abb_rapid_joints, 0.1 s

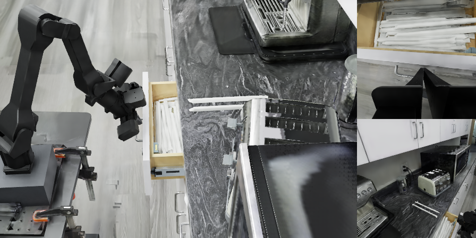R joints 44 118 38 22 12 36, 293 233 -63, 52 22 -83, 13 -98 -17, 0. Camera 355 -771 864, 4 74 -68, 100 -6 0
MoveAbsJ [43.8,117.7,38.1,22.0,11.6,35.8], vmax, fine, tool0;
g_MoveTo 0.2;

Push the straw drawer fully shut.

MoveAbsJ [42.8,118.8,39.4,23.0,12.0,34.3], vmax, fine, tool0;
g_MoveTo 1.1;
